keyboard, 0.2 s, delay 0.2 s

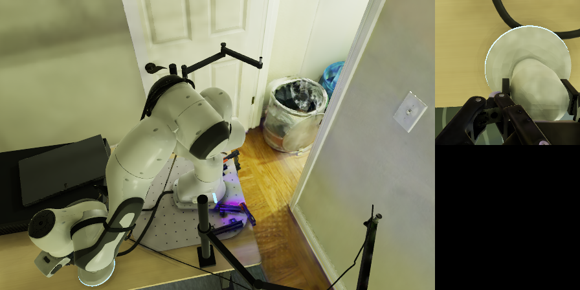R -419 1016 322, 0 100 5, 99 -1 13, 54. Camera 1073, 0 78 63, 100 0 0

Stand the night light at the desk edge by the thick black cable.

> f11 x41
